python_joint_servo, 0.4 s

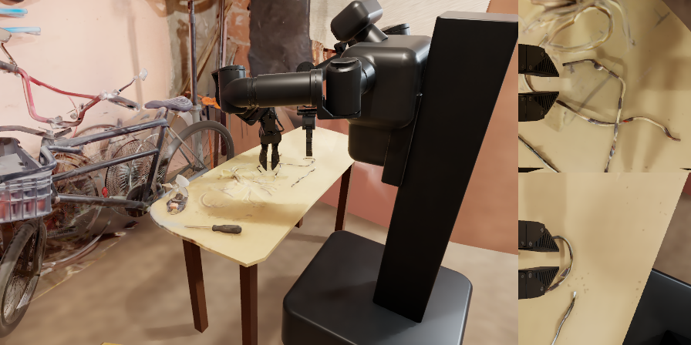R joints -76 -55 102 -103 41 -57 59, 294 -215 31, -8 -1 -100, -42 91 3, 20. L joints 92 154 70 -97 132 52 46, 356 20 51, 4 -5 -100, -73 -68 0, 21. Camera -331 1094 765, 49 -71 -50, -83 -56 0
right.servo_j([-1.320, -0.957, 1.785, -1.795, 0.715, -0.996, 1.022])
right.gripper.move(0.020)
left.servo_j([1.598, 2.691, 1.228, -1.699, 2.299, 0.910, 0.807])
left.gripper.move(0.021)

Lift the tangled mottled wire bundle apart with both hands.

right.servo_j([-1.303, -0.850, 1.668, -1.791, 1.341, -1.375, 0.524])
right.gripper.move(0.022)
left.servo_j([1.611, 2.747, 1.217, -1.518, 2.415, 0.882, 0.840])
left.gripper.move(0.022)
